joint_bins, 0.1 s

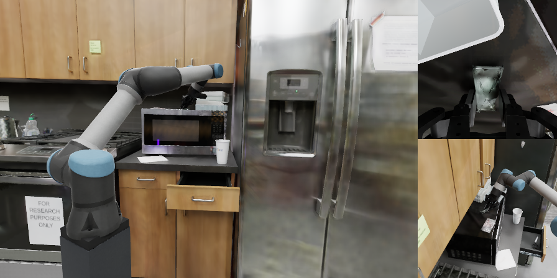R joints -187 -49 34 -76 -50 92, 789 206 333, 8 64 -77, -99 14 0, 24. Camera -367 -577 300, 88 45 -13, 46 -89 3

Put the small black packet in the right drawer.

128 128 124 131 128 128 1
